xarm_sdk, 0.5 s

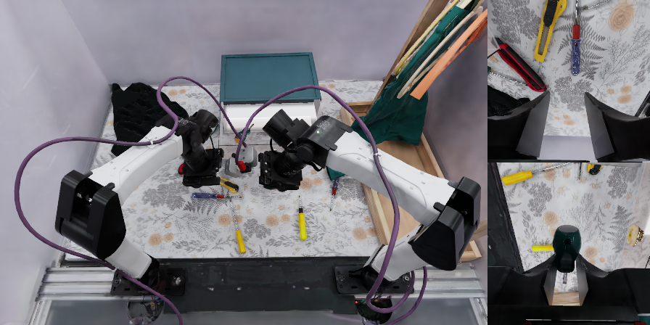R 212 -54 183, 7 40 -92, 100 -1 7, 28. L 269 170 119, 5 -19 -98, -100 6 -6, 48. Camera -129 20 853, 52 2 -85, 0 -100 -3
right.set_servo_cartesian([212.0, -54.5, 182.7, 175.7, -23.4, 91.3])
right.set_gripper_position(276)
left.set_servo_cartesian([268.5, 169.5, 118.9, -176.4, -10.4, -94.3])
left.set_gripper_position(484)

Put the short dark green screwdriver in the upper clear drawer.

right.set_servo_cartesian([387.2, -100.7, 212.3, 172.6, -34.3, 59.5])
right.set_gripper_position(0)
left.set_servo_cartesian([259.9, 174.4, 104.0, -179.7, -10.0, -94.4])
left.set_gripper_position(494)
